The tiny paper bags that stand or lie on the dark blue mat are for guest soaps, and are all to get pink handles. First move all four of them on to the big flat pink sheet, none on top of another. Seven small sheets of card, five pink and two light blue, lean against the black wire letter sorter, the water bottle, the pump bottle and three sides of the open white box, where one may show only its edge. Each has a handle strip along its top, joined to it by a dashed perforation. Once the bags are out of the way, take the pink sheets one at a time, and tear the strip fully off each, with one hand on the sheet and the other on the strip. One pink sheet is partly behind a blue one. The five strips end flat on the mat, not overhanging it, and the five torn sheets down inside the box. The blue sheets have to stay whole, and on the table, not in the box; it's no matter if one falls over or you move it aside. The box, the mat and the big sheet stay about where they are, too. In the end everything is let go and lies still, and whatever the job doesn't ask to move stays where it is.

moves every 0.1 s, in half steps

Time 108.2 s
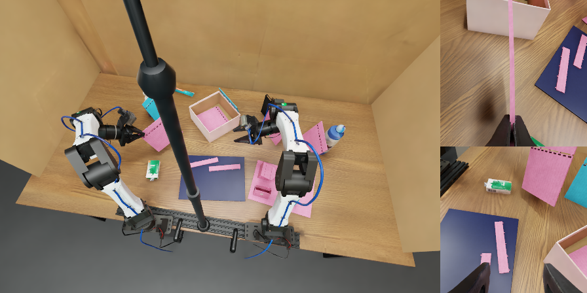C562 R515692366412547497492490599043 L420704377579555527547474416004

L586460479538526488497
L587460477538526486497
R490506500 L585460477536526485497
R480510500 L585460475536524485497
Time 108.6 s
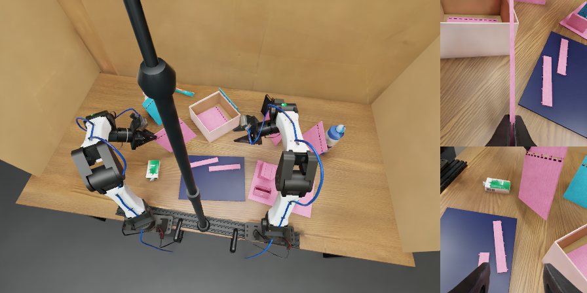C562 R515693367412548499492489599043 L434703373585548521533484407004

R473512497 L585460475536524485497
R466512494494498501500 L584460473534524485497
R464512491492498502500 L579460476531522484497
R466510492494498501500 L569464478529520484497
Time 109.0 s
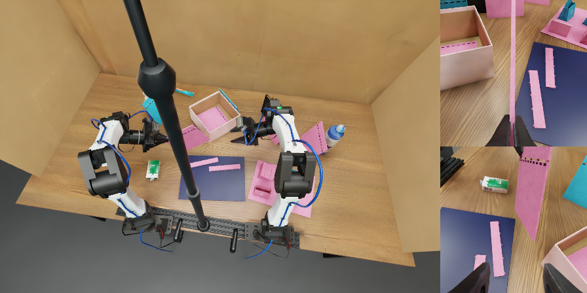C562 R512696367412548499492488599043 L447702370589542515519495402004

R470506494494500501500 L557464481526516485497
R478502494 L538466486518510488497
R482502491494500499500 L531466490516508489497
R482502493 L529468490516508489497
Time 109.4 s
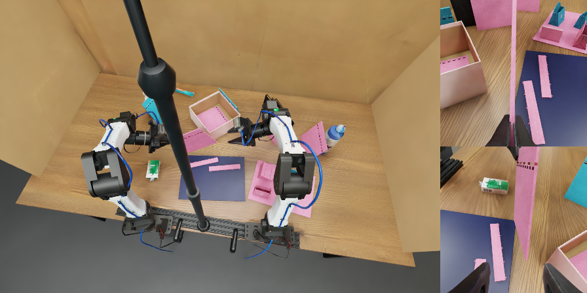C562 R509696367412548499493490599043 L453701368591539511512500401004

R480502494 L530470488516508489497
R482502493 L526470489516508489497
R484504493 L522468489514506489497
R485504495 L522468489516506491497
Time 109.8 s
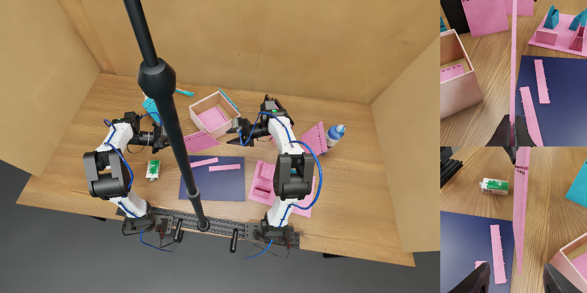C562 R508697367412548499493490599043 L457701367592537508508503400004

R485504495 L522470489516506491497
R485502495 L522470489514506489497
R487500494 L515470491510504490497
R489500494 L509472492508502490497
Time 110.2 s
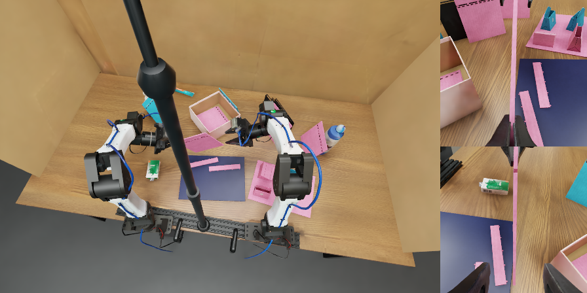C562 R507697367412548499494491599043 L459701366593536507505507400004

R489500494 L505472495509500492497
R489500494 L505472495509500492497
R491498494 L505472495509500492497
R493498495 L505472495507500493497
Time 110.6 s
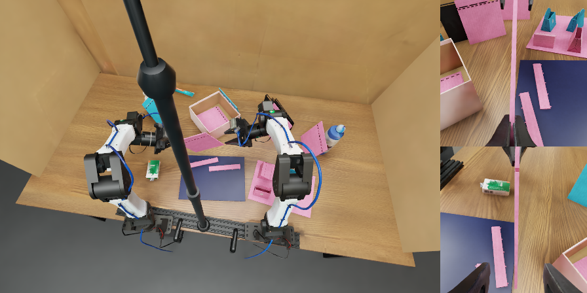C562 R506697367412548498493491599043 L460699366593535508505508400004

L505478495507500493497
L504486497503500495497
L502494498
hold
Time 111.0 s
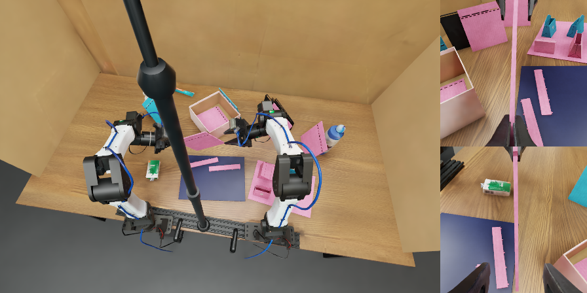C562 R506697366412548498493491599043 L460697366594533508505510401004

hold
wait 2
R480512500
R459522500500498502500
R446530496496498501490
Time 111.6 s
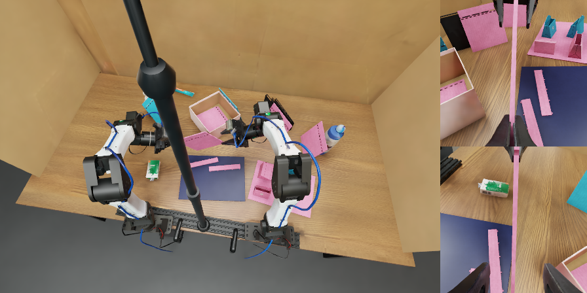C562 R502699367412547498491486599041 L460697366594533508505510401004

R446532494494500499490
R458526496492502500483
R471520498489504498488
R486512501492506500494
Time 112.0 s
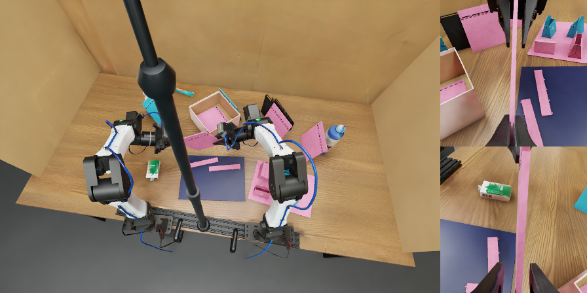C562 R494703366412547497490487599022 L460697366594533508505510401004

R492508502494504499500
R496506499494502499478
R496504501498502498478
R498504502500502500495
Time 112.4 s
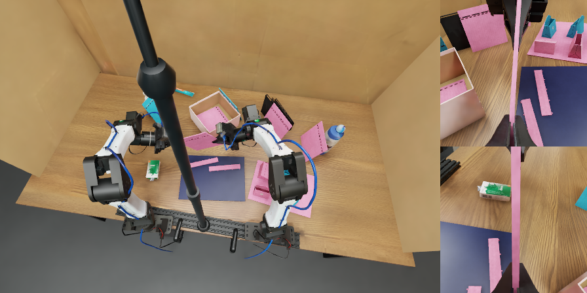C562 R494704366412547497491489599003 L460697366594533508505510401004

hold
L496496501
R500502500499500496500 L494492499501500504497
R504502501500500490497 L488484500502500508497
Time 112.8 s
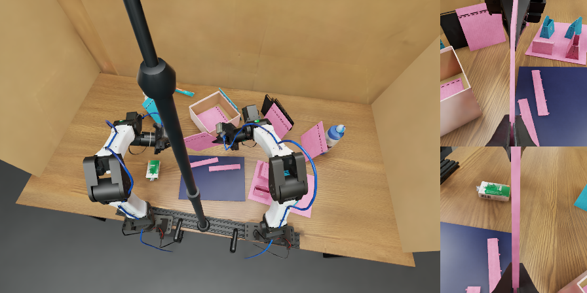C562 R494704366412547497492490599003 L460697364594533507505506400004

R508500500501502484497 L480476504504500511497
R516496509506504470497 L474466511512500518497
R525496515512506457497 L466462515517498523497
R535504522516508446497 L460468514517498525497
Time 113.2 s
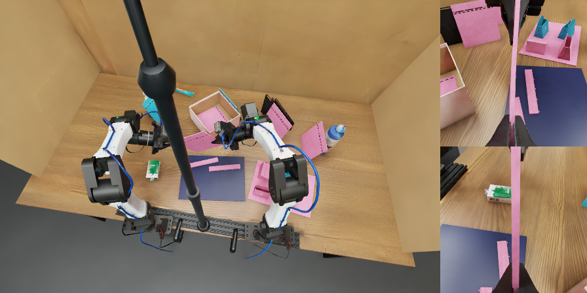C562 R493700364415553495490494599003 L459694363592538505504503400004

R542518526515510442497 L458474514517498523497
R542518526514508448497 L463474518516498517497
R540512525512508459497 L467474519516498511497
R537508523511508463497 L467474519516498507497
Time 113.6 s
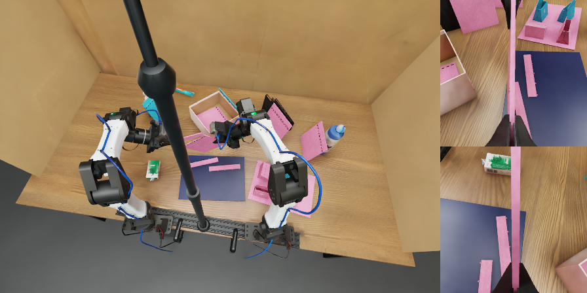C562 R495700364428569498490493599003 L455692362588547504503504400004

R537506521509508466497 L467474519515496505497
R539504521509508466497 L466474523515496503497
R541506522508510466497 L468476523513496502497
R542510524507510472497 L472480524513496502497
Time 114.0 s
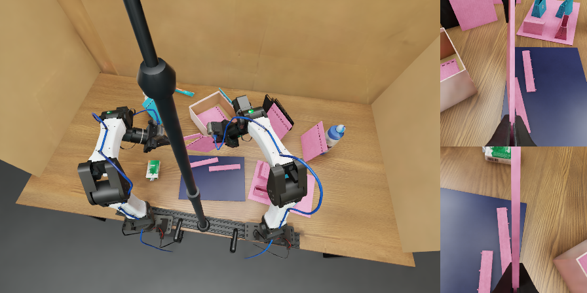C562 R495699363435576499488491599003 L453691361587549504502505400004

R542514524506510476497 L476484525512494500497
R542516524504510481497 L478486525510494498497
R541516522504510481497 L478486525510494498497
R541516522503510483497 L478486525510494498497
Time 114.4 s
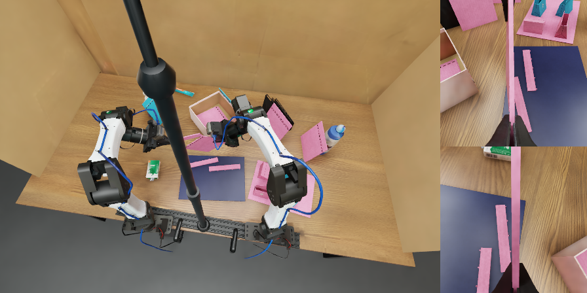C562 R495699363436577500488490599003 L453691361587550504501506400004

R541516522503510483497 L478486525510494498497
R539514523503510483497 L478486525510494498497
R539514523503510483497 L478486525510494498497
R553504522502512469497 L478484525508492498497
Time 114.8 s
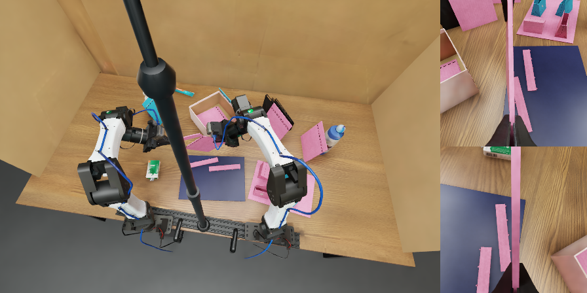C562 R496699363437578499488491599003 L453691361587550504501507400004

R567494521504516456497 L478484525508492498497
R577488530508516447497 L478486525508492498497
R569480529508512449497 L488488521508496498497
R565478528509510451497 L493492514
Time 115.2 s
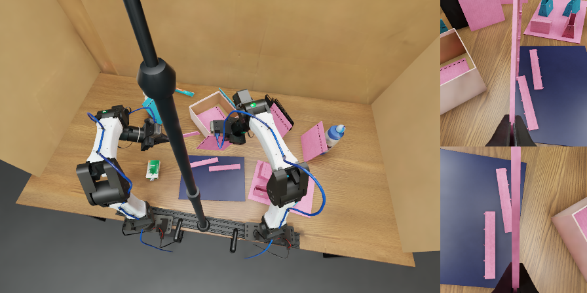C562 R506695364458591504492492599003 L451689363587549509504509401004

R563484528507510454497 L496498509
R549494523505508464497 L497502507
R537500521503504475497 L499504504
R528502517500504482497
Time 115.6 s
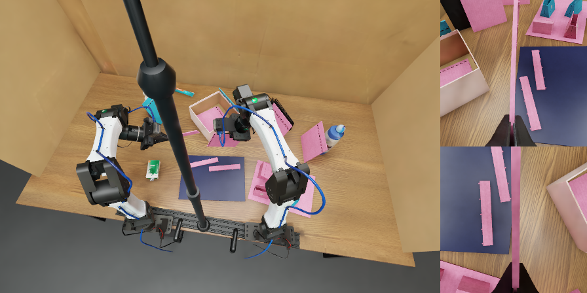C562 R513692365474596508494490599003 L450689364587549509505510401004

R523502516499502484497
R523502514499502486497
R519504515500502488497
R513506514498502490497
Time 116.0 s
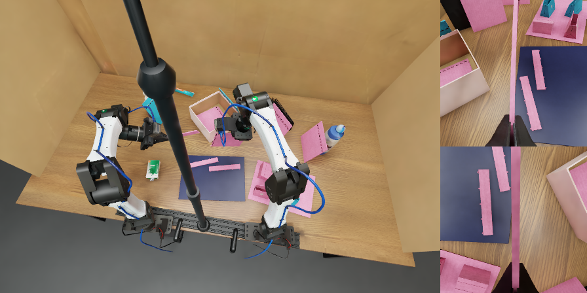C562 R516691365479597509494490599003 L450689364587549509505510401004

R509506515499500494497
R507508513
R504508511
R506508511
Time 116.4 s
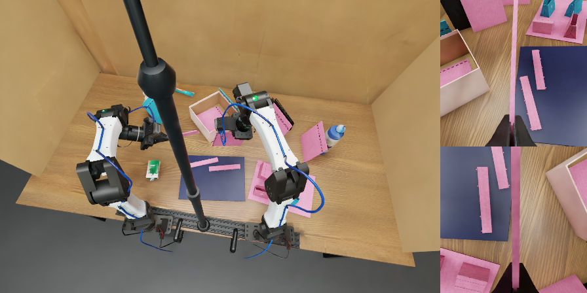C562 R516691366480598509494490599003 L450689364587549509505510401004

R504508509
R505504507
R503500504
hold
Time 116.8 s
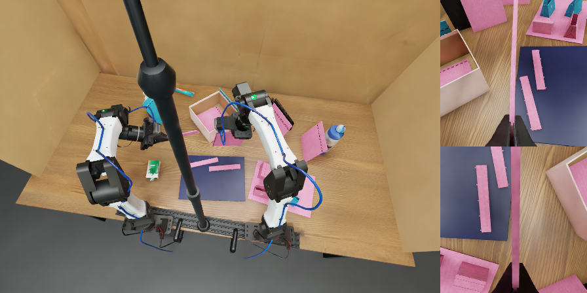C562 R516692367481598508494490599003 L450689364587549509505510401004

hold
hold
hold
R494494524515494501497 L518518488499502504497
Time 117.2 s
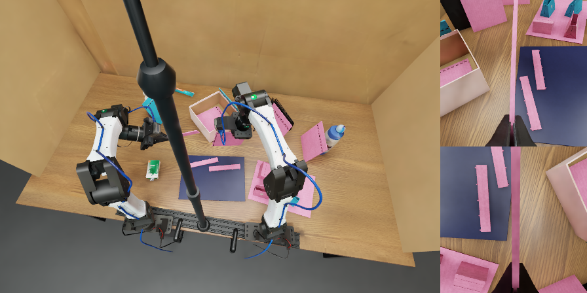C562 R516692367481598509493490599003 L450689364587549510505511401004

R489486545529486504497 L536534477500504510497
R485482560540482506497 L551550457492504512497
R487482556542478506497 L559556439487502515497
R490482551542476504497 L555558438485500517497
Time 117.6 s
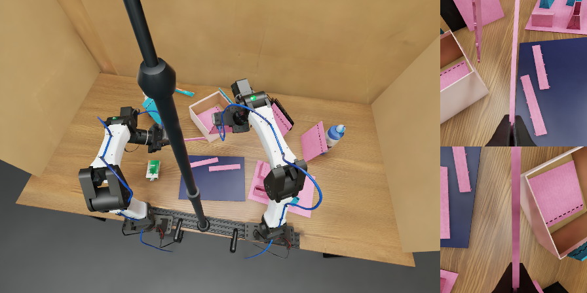C562 R512691379476593527485469594003 L458695362585552510501517401004

R491478549542476506497 L553562439481498518497
R490480551542474508497 L552566441481496518497
R485486550540472508497 L550570441483496520497
R483494548541470510497 L547570440483494520497
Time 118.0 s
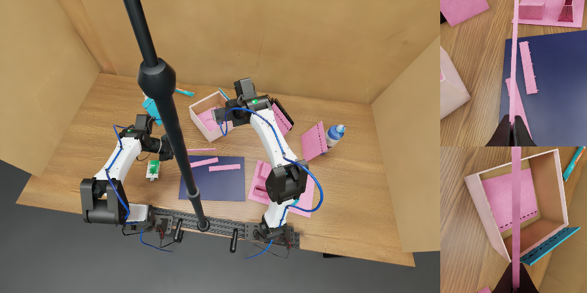C562 R510689392468583547476445580003 L468702355581558507497517402004

R481498549541468510497 L546570442485492519497
R483508546540470508497 L544572444485492519497
R481512547540472506497 L542572445486490521497
R477534537529476500497 L538574446488488521497
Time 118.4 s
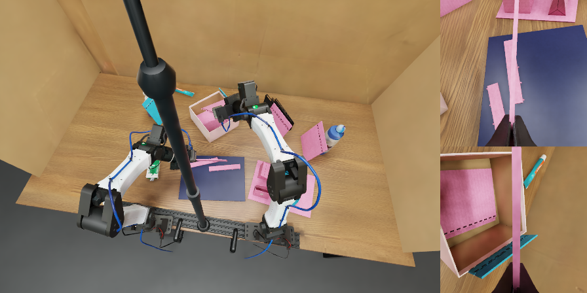C562 R507689404458566562470425559003 L478710349577563506494517402004

R474552536518482497497 L537574448490486520497
R470578534501488494497 L533574451492486520497
R470590532488492490497 L531576453492484520497
R468582535484496491497 L530578455496482519497
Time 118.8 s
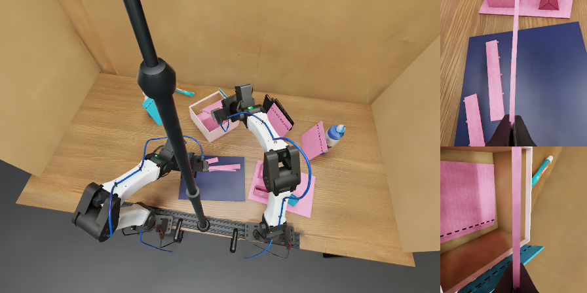C562 R505702411458568560464427558003 L487719342574567507493518402004

R461560540488498492497 L526580456498480519497
R461550538493498493497 L519586462496478519497
R468550533493500493497 L508588468496478519497
R476542523493500493497 L495578476494478520497
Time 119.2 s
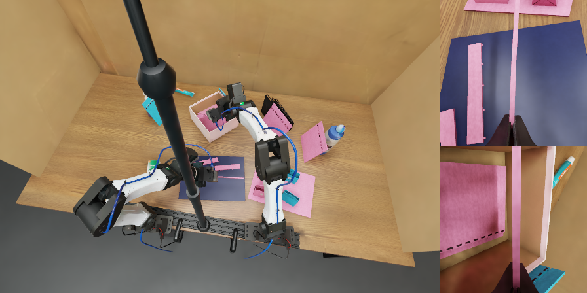C562 R500713417461574554460433562003 L494728337571569512496520402004

R481536518495500495497 L486572482495482517497
R481526516497500496497 L484564491498484513497
R482526512497500496497 L481564487496488511497
R481526508 L480558483496490511497
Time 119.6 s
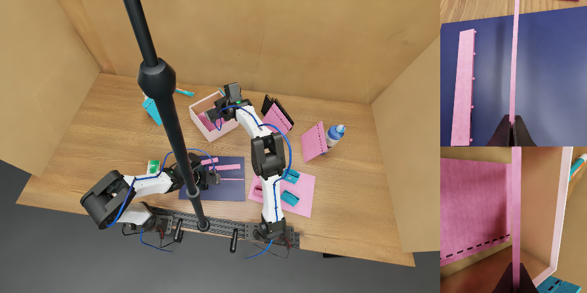C562 R499718420463577552458436564003 L495734337569571515501520402004

R483522505497498496497 L482550483496492511497
R485516505 L482542483496494511497
R485512507 L481540485498494509497
R485514505498500500497 L483538485498494509497
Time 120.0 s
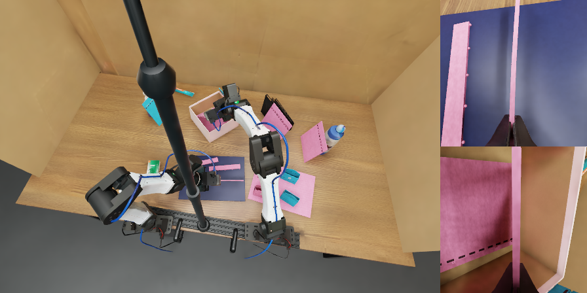C562 R498721421464578551457437565003 L495737337568571516501520402004

R485516505 L480540483498496509497
R484514503 L480538483498496509497
R486510501 L480532483498496509497
R486502501 L480526483498496509497
